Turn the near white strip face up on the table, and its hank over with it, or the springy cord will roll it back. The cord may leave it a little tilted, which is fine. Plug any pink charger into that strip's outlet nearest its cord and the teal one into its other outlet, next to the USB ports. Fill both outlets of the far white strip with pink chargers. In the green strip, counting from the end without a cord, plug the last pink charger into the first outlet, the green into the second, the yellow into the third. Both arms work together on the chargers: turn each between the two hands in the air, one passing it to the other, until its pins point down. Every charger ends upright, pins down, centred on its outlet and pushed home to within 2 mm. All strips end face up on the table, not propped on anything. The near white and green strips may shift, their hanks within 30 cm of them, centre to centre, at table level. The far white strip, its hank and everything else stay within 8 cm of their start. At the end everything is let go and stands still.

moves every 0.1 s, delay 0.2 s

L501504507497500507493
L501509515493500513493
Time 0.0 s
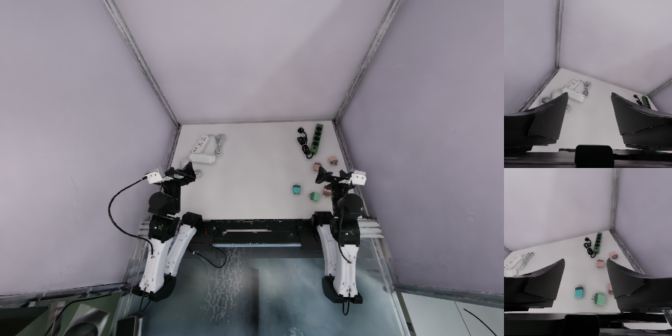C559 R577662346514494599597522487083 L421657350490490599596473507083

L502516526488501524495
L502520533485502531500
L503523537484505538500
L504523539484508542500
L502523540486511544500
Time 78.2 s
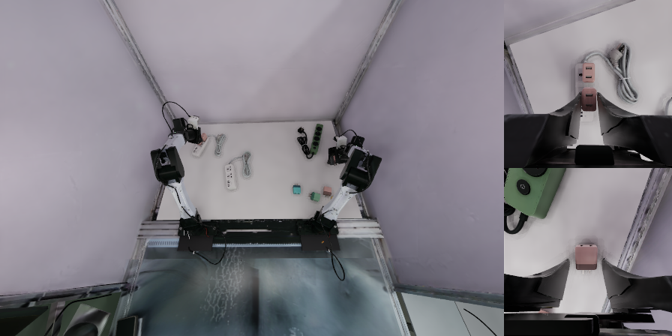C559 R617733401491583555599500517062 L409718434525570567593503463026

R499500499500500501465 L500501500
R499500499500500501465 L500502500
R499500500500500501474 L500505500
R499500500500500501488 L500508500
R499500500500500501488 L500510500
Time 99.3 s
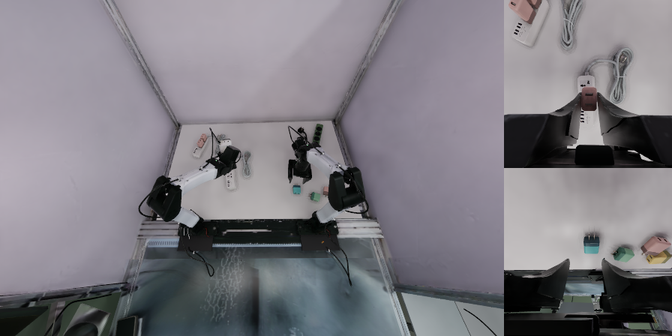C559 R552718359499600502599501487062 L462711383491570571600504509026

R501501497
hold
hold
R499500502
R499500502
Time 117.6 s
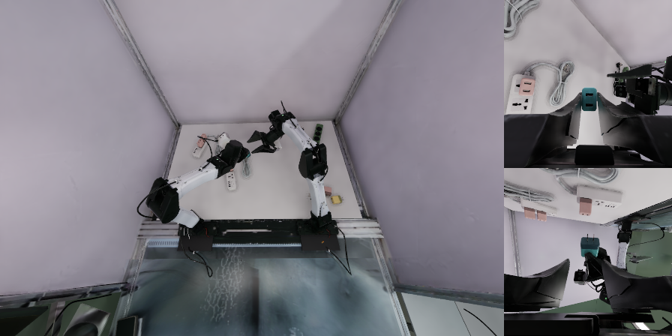C559 R495687398427565480529503404062 L486692390519553582578441520026

R586526497526487484500 L460533452491506539490
R588526493529485482500 L449534447490507545490
R588528489529483480500 L447530455492506543490
R587530488528481479500 L448527464493506540490
R586533485525479478500 L457524481496503530490
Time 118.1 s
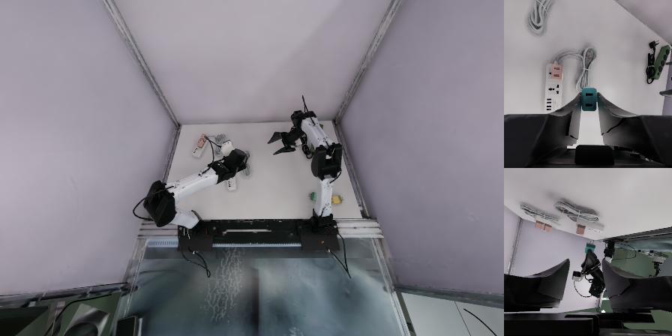C559 R525694398438578490538519409062 L478702375507566575595473516026

R586534482523478477500 L466520495498501522490
R585534476519477476500 L476514503500500514490
R585533471517477475500 L483510507501499509490
R583531466514476475500 L487508508502498506490
R582530461512475475500 L489506506502497505490
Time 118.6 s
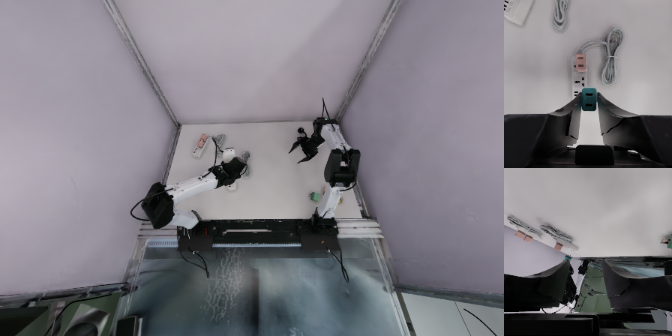C559 R555703389457590500560529425062 L468710368494571570600500509026

R579529456508474475500 L491505504502497504490
R577529453505473475500 L491504503501497504490
R571527451502474476500 L490504503501497504490
R566525451500474477500 L490504503501497504490
R556521456498477480500 L491504502501497504490
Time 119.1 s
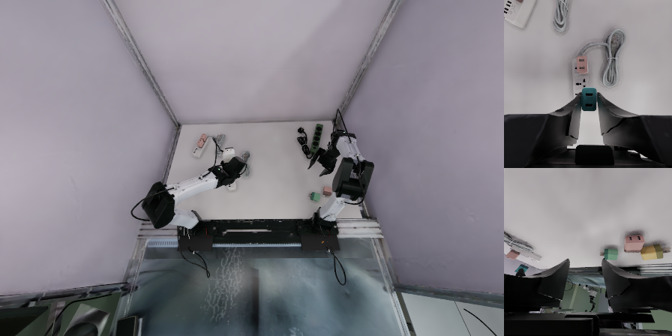C559 R581713371480598503581518445062 L468711369493570571600501508026

R548517462497479482500 L493503502501498503490
R534511477497485487500 L496501501
R524508488498490491500 L498500501
R516504497499494494500
R511504498499496495500
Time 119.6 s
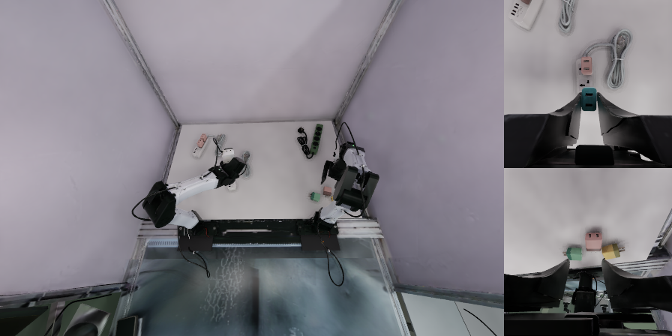C559 R595719356496600499593503464062 L465712370489569571599505511026

R509504497498498496500
R508504496498499497500
R507503497498500497500
R505502498
R502502499
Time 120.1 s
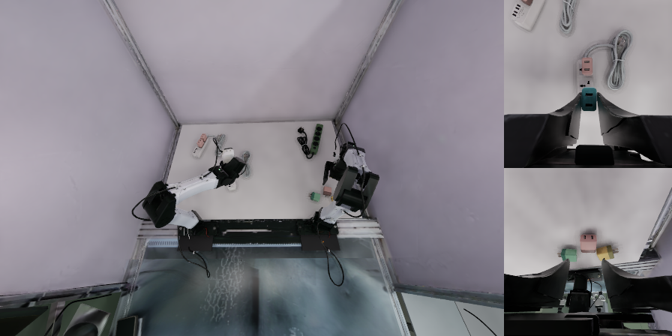C559 R598720355500600499595500468062 L465712370489569571599505511026

hold
R499502499
R499502499
hold
hold
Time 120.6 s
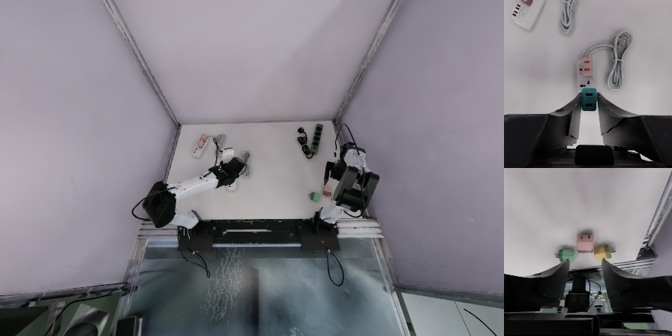C559 R599720355502600499595498468062 L465712370489569571599505511026

hold
R498507501 L499500502
R498514501 L498501505500499500490
R497523502 L497502509
R497527503 L498504511500498499490
R498523505 L499505511
R499520507 L501507508
R500516508 L503506506
R500514507 L504507504
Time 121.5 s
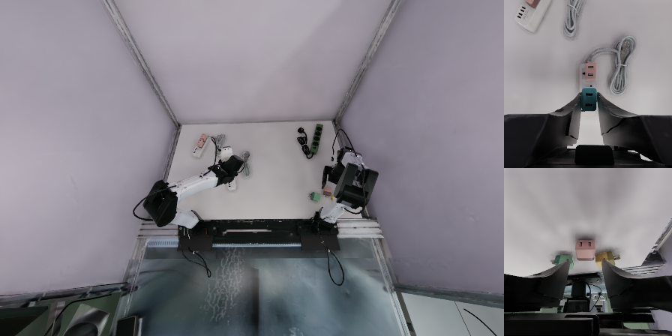C559 R598728353501600496595498468062 L463713373486568572599505514026

R499512506 L504508503
R499508505 L504508502
R499507505 L505509501
R498508504 L505510501
R498509503 L505511500
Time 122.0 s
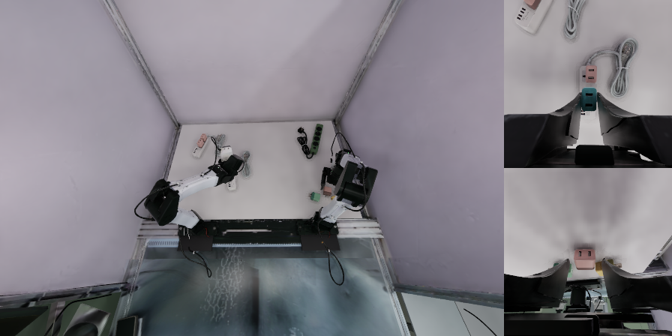C559 R598733354501600497595498468062 L462714375486568572599505515026

R498507503 L504511500
R498503503 L504510501
R498501504 L505508501
R498500503 L505507500
R498500503 L505505500
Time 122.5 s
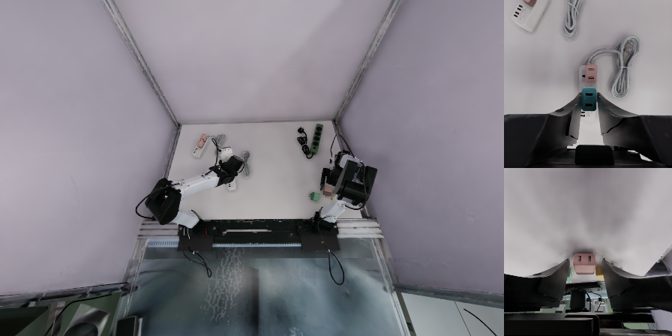C559 R599735355501600498595498468062 L462716375486568572599505514026

R497500502 L505504499
R497500502 L504504499
R498500502 L504504499
L504504499
L503503499
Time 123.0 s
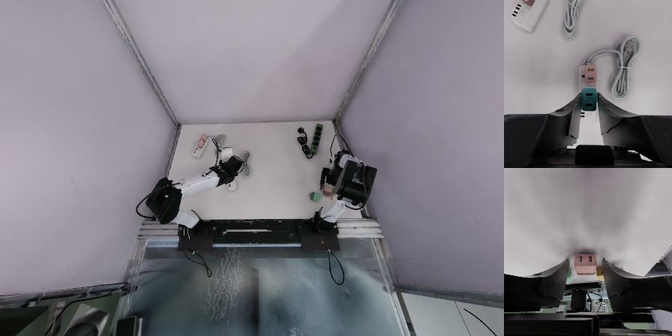C559 R598735355502600498595498468062 L463717375487568572599505514026

L502502500
hold
hold
hold
hold
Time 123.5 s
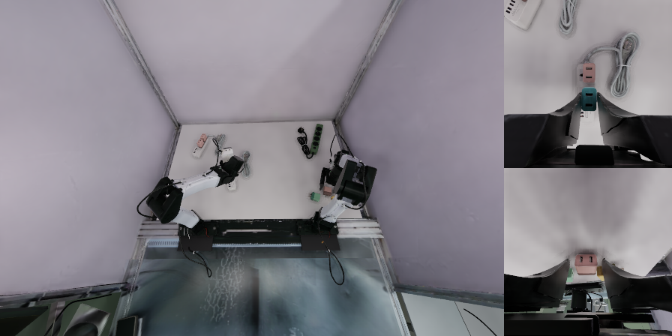C559 R598736355501600498594498467062 L464718375488569571599504513026

R500499501500499501465 L500500500
R500499500500499500465 L500502500
R501499500500499500474 L500504500
R501499500500499500488 L500507499
R501499500500499500487 L500509499
R500499501500500500487 L500509499
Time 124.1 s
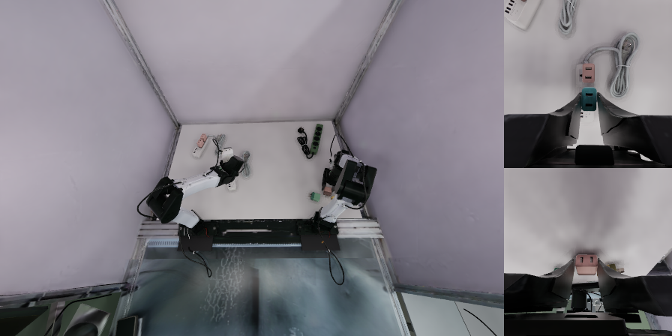C559 R598736355501600498594498467041 L464718375488569571599504513026

R500491500 L501508500
R500483500 L502507500
R501468500 L502506500
R500455499 L501506500
R490449502505502502490 L501504499
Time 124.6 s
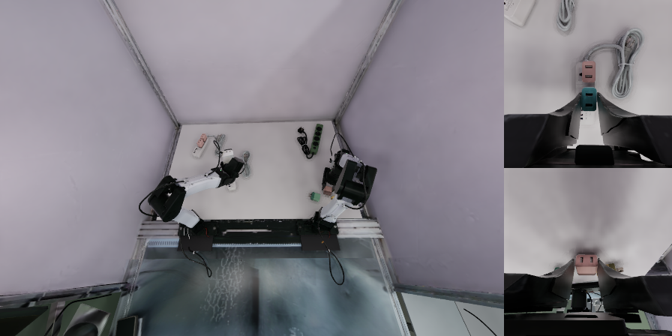C559 R598734356501600498594498467041 L464721375488569571599504513026

R479449504510505505490 L501502499
R455461509518511512490
R435471515524516519490
R419475518528519528490
R413477519530520534490
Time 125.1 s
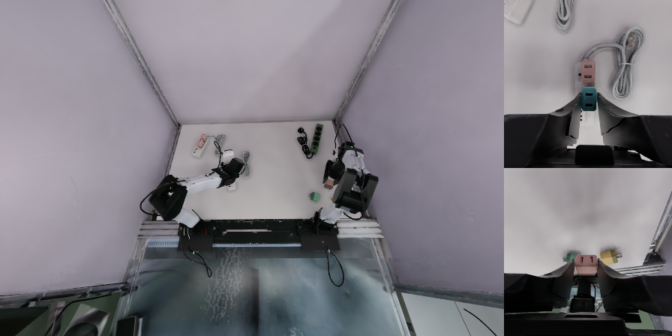C559 R593719359498600510593505464041 L464722375488569571599504513026

R412471517529518541490
R411464515528515545490
R415458506524509548490
R418455499520504549490
R433458493515500543490
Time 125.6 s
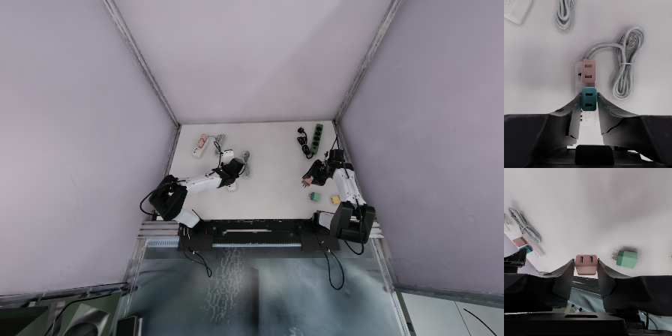C559 R563710361468585543575550457041 L464722375488569571599504513026

R445462491511497537490
R466471496507498526490
R481479501505498517490
R490486504503499510490
R494491503503499507490
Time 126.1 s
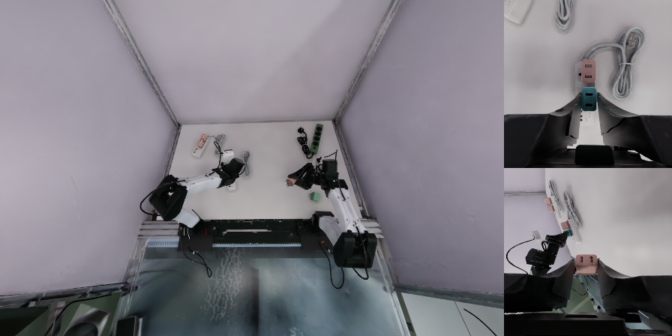C559 R544699357439558553547581465041 L464722375488569571599504513026

R495493502503499505490
R496494502504499504490
R497496501503498503490
R498498501502499502490
hold
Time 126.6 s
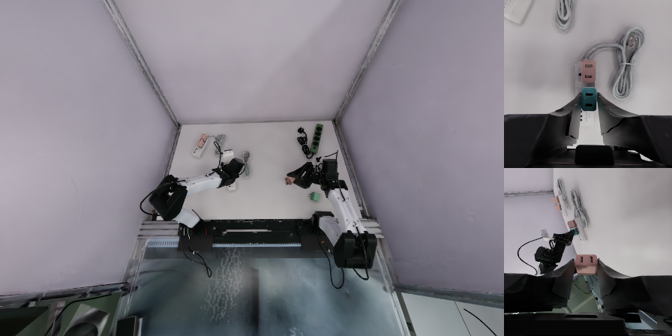C559 R542697357435554554542584466041 L464722375488569571599504513026

hold
hold
hold
hold
L498506496498501502490
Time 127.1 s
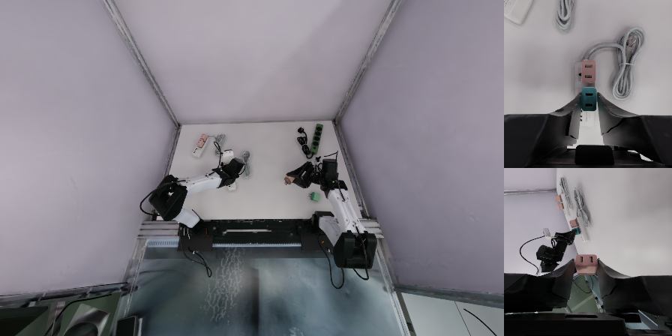C559 R542696358434552554541586468041 L464722375488569571599504514026

L496512492496501502490
L495516489495501503490
L494519487494501503490
L492523483493502504490
L490527479491502504490
L489531476489503504490
L488535473487503505490
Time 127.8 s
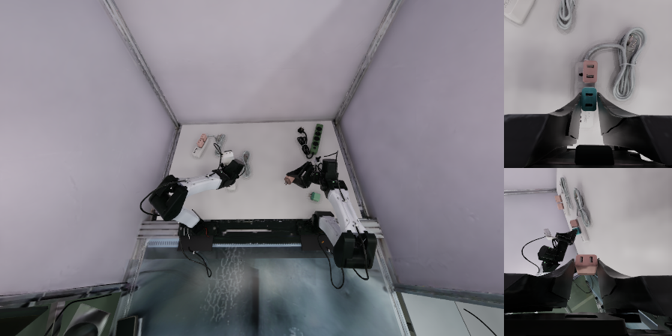C559 R542696358434552554541586468041 L463723375487567573599503514026

L488536471486504505490
L489533473484504506490
L487536472482504507490
L487537472480504508490
L488538471479505509490
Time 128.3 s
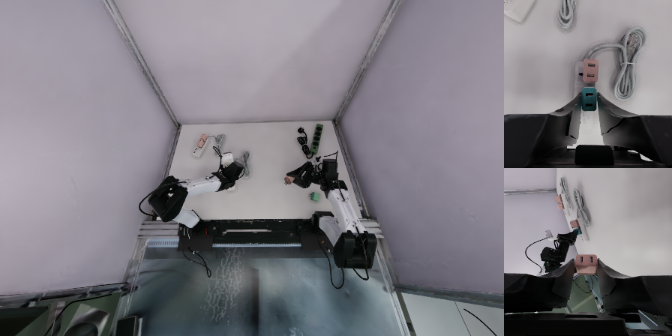C559 R542696358434552554541586468041 L463725374488566574599502515026

L488539470479505509490
L487540468480505508490
L485541467480505508490
L485543465480505508490
L485543465480505508490
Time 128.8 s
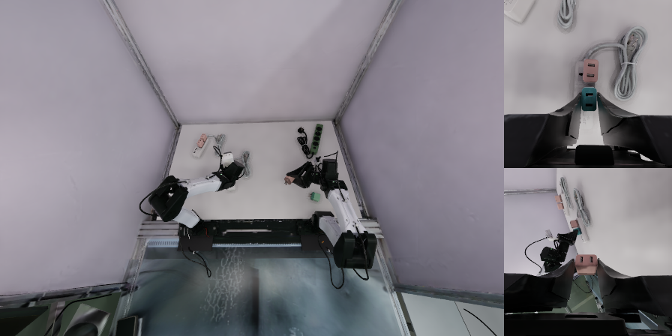C559 R542696358434552554541586468041 L463725374487566574599503515026

L484544464480505508490
L483545463480504508490
L483546462479504509490
L500500500500500500490
L500500500
L499501498
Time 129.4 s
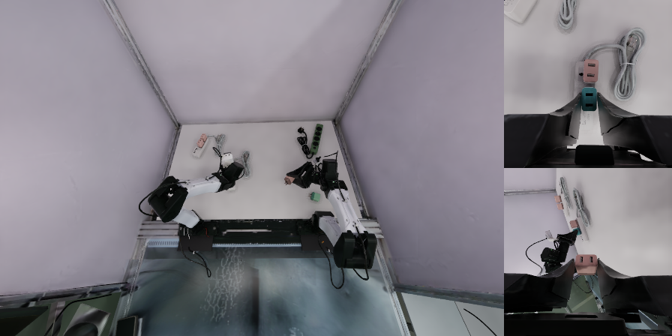C559 R542696358434552554541585468041 L463725374488565575599502515026

L500502498
L500502498
L499502498
L500502498
L500502498
L500502498
L499502498
L499502498
L500502498
L500502498
L500502498
L500502498
L501502498
L501502498
L501502499
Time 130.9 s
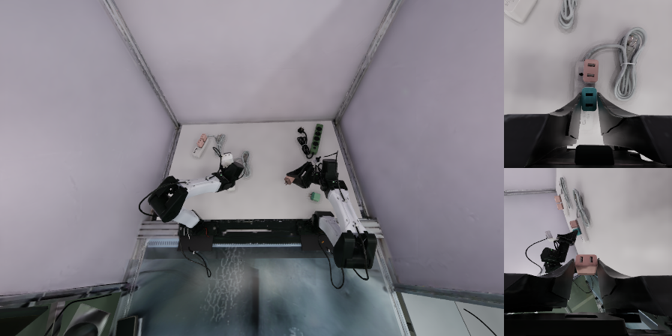C559 R542696358434552554541585468041 L463725374487565575599502515026

hold
hold
L501502499
L501502499
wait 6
L501497499
L500494499
L500488499500500500534
L500483500501500500534
L500471500502500499529
L503455505506499497500
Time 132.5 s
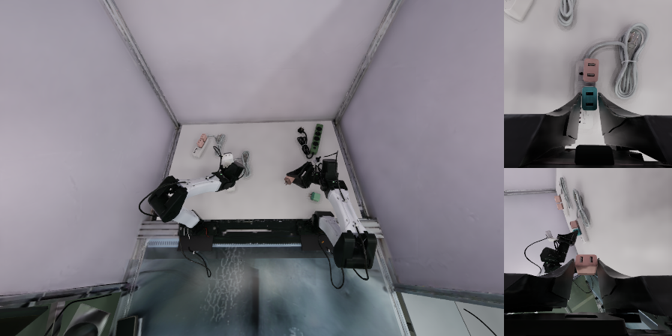C559 R542696358434552554541585468041 L462725372487568572599505514043

L506439507508499495500
L507430507510499494500
L516430503513504491500
L524433500516508488500
L537433495522517482500
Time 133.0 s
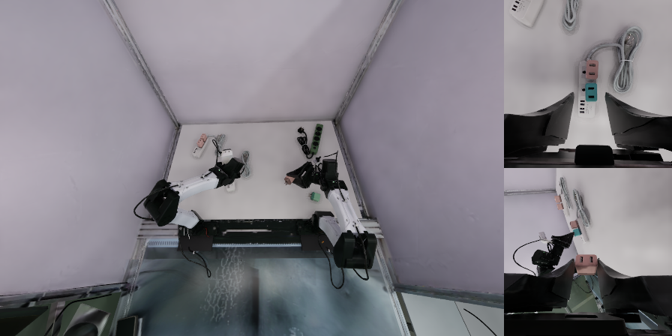C559 R542696358434552554541585468041 L463715371487569571599506513059

L549429494528523477500
L559429494532525473500
L565433493533525472500
L575448493529520474500
L582459493527517474500
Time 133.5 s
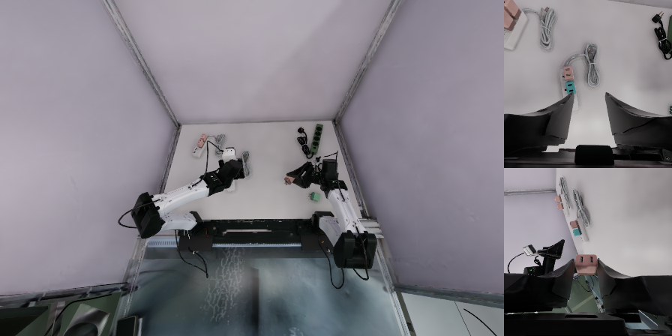C559 R542696358434552554541585468041 L476699366517555582598488487059

L585470487523513474500
L581479482521510473500
L573480473519507470500
L567477467518506467500
L555476460515505465500
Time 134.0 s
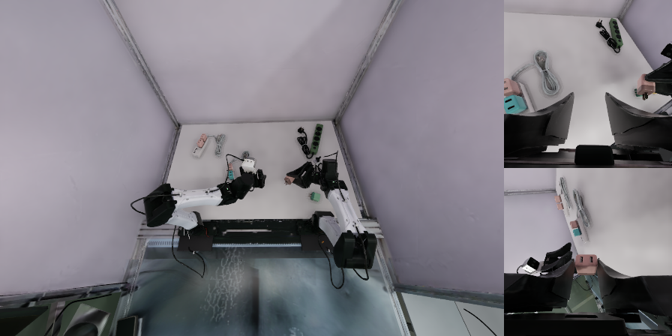C559 R542696358434552554541585468041 L506701357548536580588478457059

L546475457512504464500
L531471462509502466500
L520467469507500468500
L507463486505497473500
L499461498504495477500
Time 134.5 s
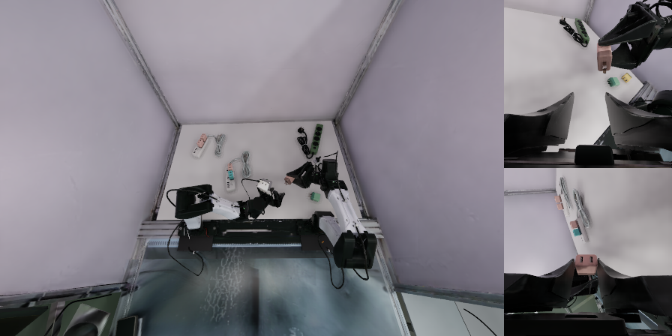C559 R542696358434552554541585468041 L528710338566517573574468440059

L495464505502494482500
L494468505502495485500
L494474505501495488500
L494475505501495489500
L494478504501496490500
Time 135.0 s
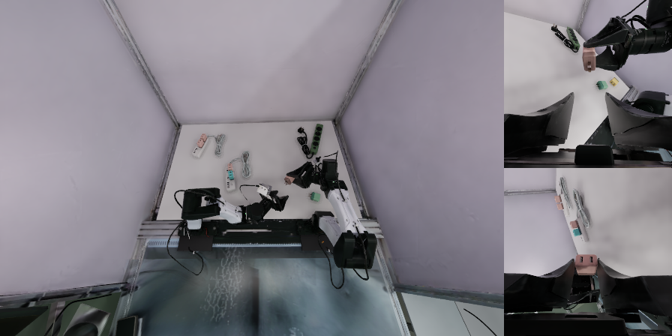C559 R542696358434552554541585468041 L531707335568506573569460439059

L496480503501497491500
L497483502501499493500
L499486500501500494500
L500490500500500496500
L501494499
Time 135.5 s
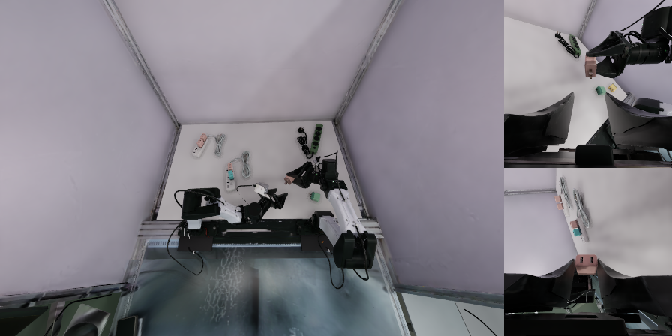C559 R542696358434552554541585468041 L530703336565501576568456442059

hold
hold
L501502499
L501502499
L501502499
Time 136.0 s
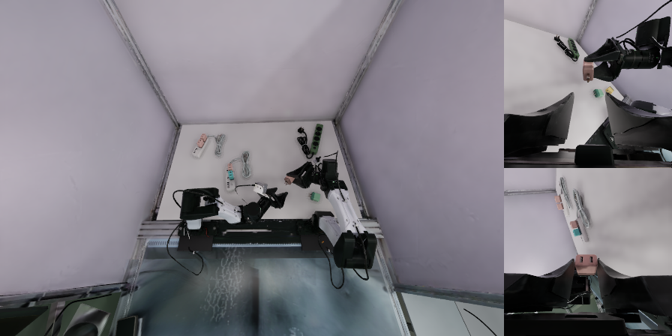C559 R542696358434552554541585468041 L530701336565499576567454442059

L501502500
hold
hold
hold
hold
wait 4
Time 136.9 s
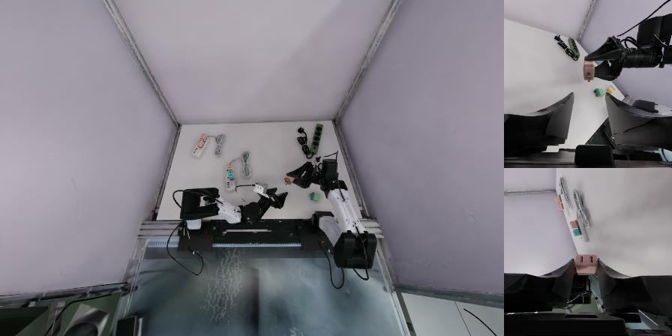C559 R542696358434552554541585468041 L530701336565500576568455442059

L504498504
L506498508
L511496514500501500500
L516496519
L517498523
L517503520
L515510514500503503500
L514514510499503504500
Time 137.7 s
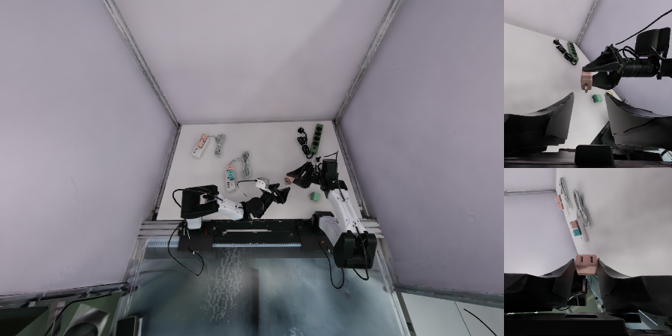C559 R542696358434552554541585468041 L533697342564497577567453442059

L512512509499502504500
L512509510500502503500
L511508510
L508511509
L508512508500501503500
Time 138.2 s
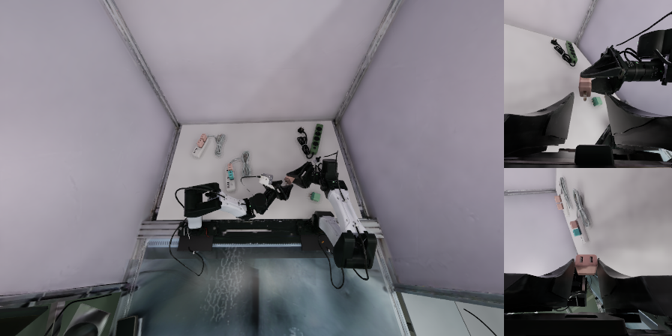C559 R542696358434552554541585468041 L537697345566498576566453442059

L509510509
L508509508
L507509507
L504510505
L504510504
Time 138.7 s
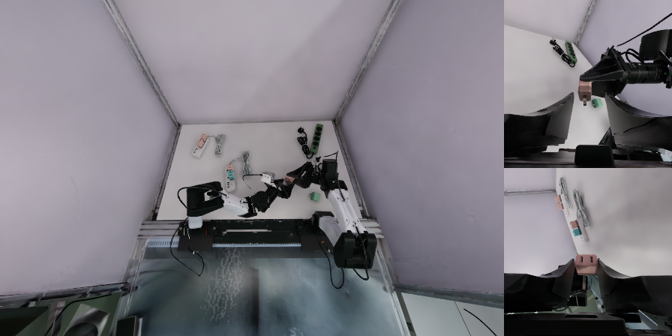C559 R542696358434552554541585468041 L539697347566499575566453441059

L504509504
L504509504
L503508504
L502505502
hold
hold
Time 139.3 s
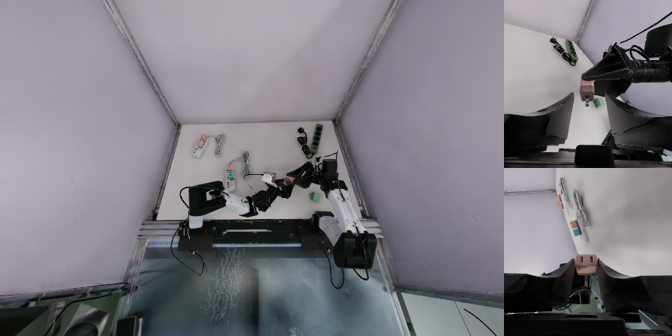C559 R542696358434552554541585468041 L539700348566500575567454441059

hold
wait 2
L500499500500500500460
L500500500500500500460
L500499500500500500463
L501498498500501499485
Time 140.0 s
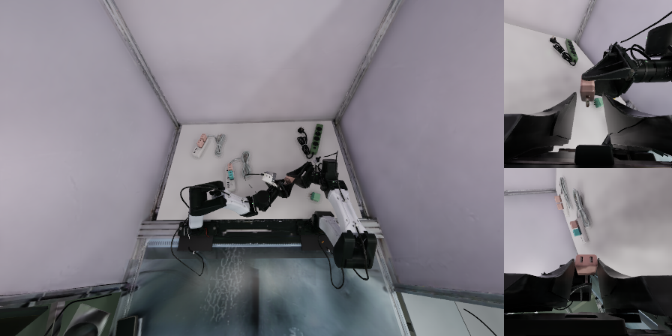C559 R542696358434552554541585468041 L539700348566500575567455441037

L501498498500501499485
L501498498500501499485
R500500500501500500523 L501498498
R500500500500500500523 L501498498
R500500500500500500520 L501498498
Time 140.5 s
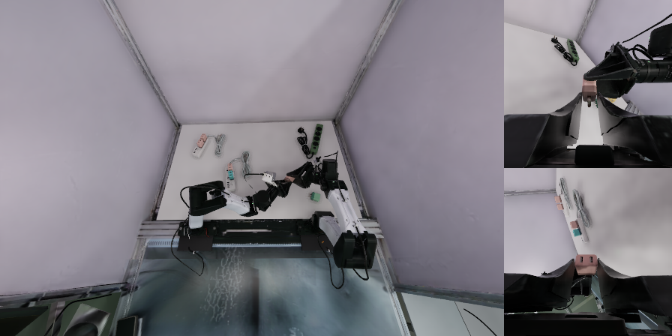C559 R542696358434552554541585468041 L539700349566501575568455442026

hold
L499498500
L499498501
L499498501
R505496495
R510493491 L499498500
R519485483 L499498501
R524477478498498500500 L499499501
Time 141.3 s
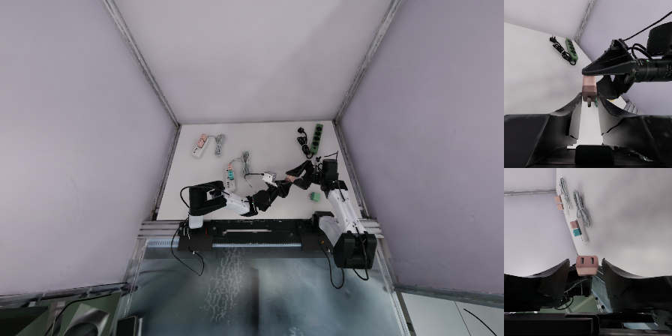C559 R542696357434552555541585467062 L540700348567501574567455441026

R519468484489498500500 L498499505505502504490
R509466490479497501500 L498499508509505508490
R495472503465499500500 L496500515517509516490
R487481513453502499500 L493501522525513522490
R482490520449506493500 L490501525532517526490
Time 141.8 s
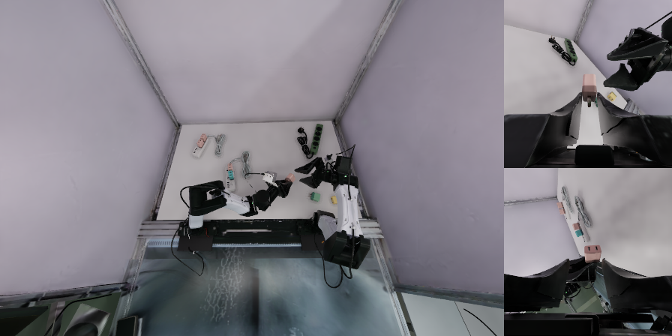C559 R551686356437557553541582460062 L540700349568500573566458438026

R483496524448511487500 L488501522537520529490
R487503518456513484500 L487500515539521528490
R490505511463513483500 L487497510540522526490
R498506500474511487500 L489492504536520521490
R503504494483509490500 L490489501532518516490
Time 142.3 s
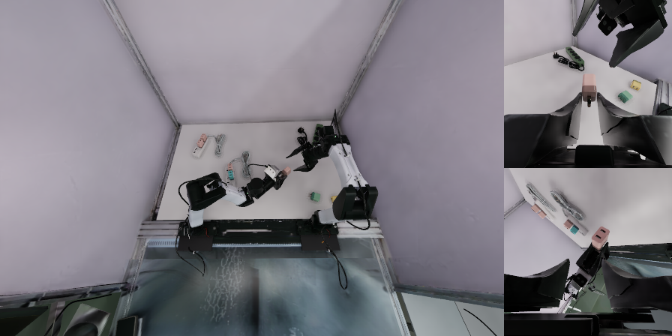C559 R542683370443581517545548425062 L534703362580501561561501420026

R505502491489507494500 L493487497524513509490
R505499492493504496500 L495488494516509505490
R504498494495503497500 L495490494510505502490
R503497495496502497500 L495491496507503500490
R502498496497502498500 L494491497505502500490
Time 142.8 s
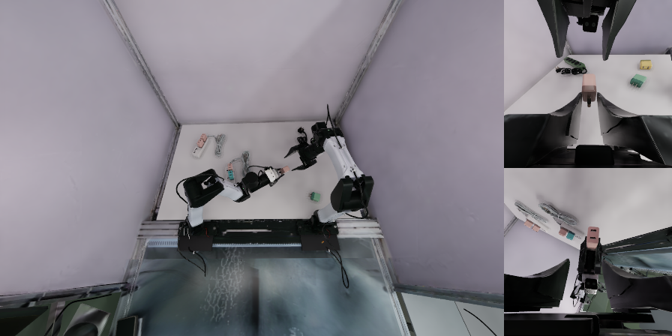C559 R541685370451587507543531415062 L532703365589501546544531416026

R502499498 L493491498504501499490
R501500499 L494492499503500499490
L496494501
L498498502
L499502501
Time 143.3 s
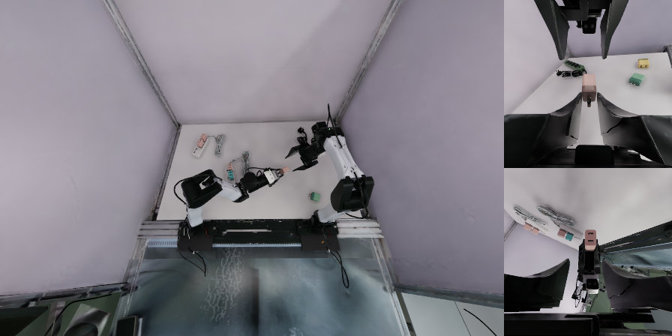C559 R542685369453588506542528413062 L531701364590499544542535416026

L499503501
L500503501
L500502500
L500502500
L500502500
L500502500
L500502500
hold
L500502500
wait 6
R499506499
R498511498
R496521500
R494528499498500501500
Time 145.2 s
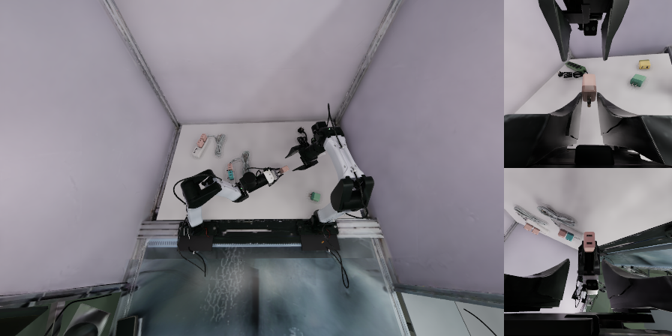C559 R542685370453588506542528414062 L531701364590498544542536417026

R494527500
R493522501
R493519502
R492517500
R493516499
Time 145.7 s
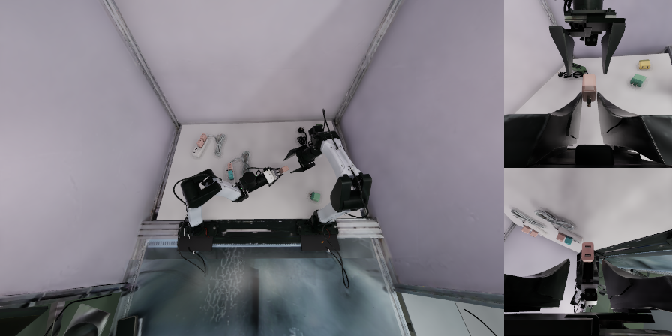C559 R541692371453588506542529414062 L531701364590498544542536417026

R494515498
R494514497
R494514496
R494514496
R496511496
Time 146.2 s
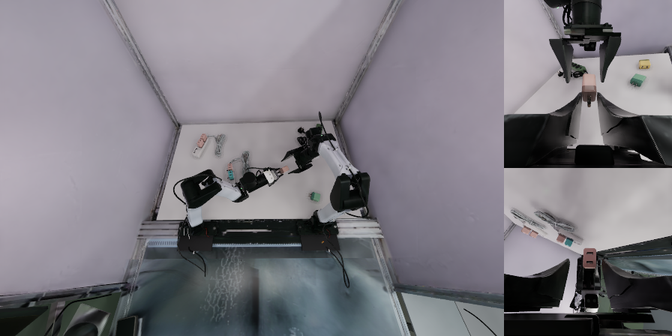C559 R538695372452588507542530414062 L531701364590498544542536417026

R498509496
R499508495497501500500
R499508494497501500500
R500508494497501500500
R500506494
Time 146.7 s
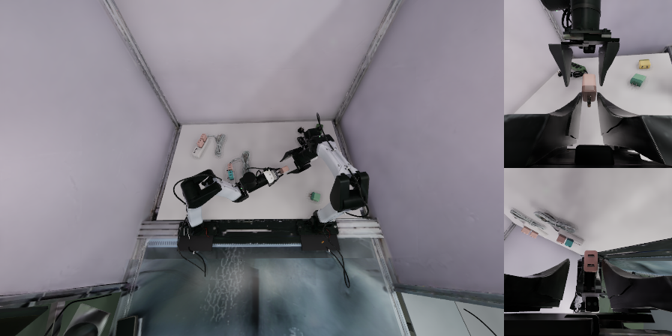C559 R537697372452588508542530414062 L531701364590498544542536417026

R500502497
hold
hold
hold
R500499499500500500460
